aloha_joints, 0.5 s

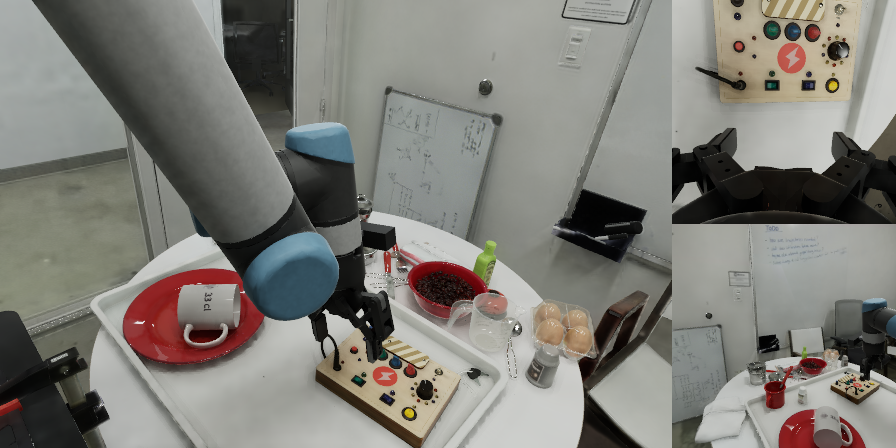R joints -200 -62 126 -160 -102 -27, 496 -95 140, 2 -22 -97, 11 -97 23, 85. Camera 155 -366 577, 65 58 -49, 69 -72 6
[-3.498, -1.082, 2.197, -2.793, -1.776, -0.476, 1.00]

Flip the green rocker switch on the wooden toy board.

done
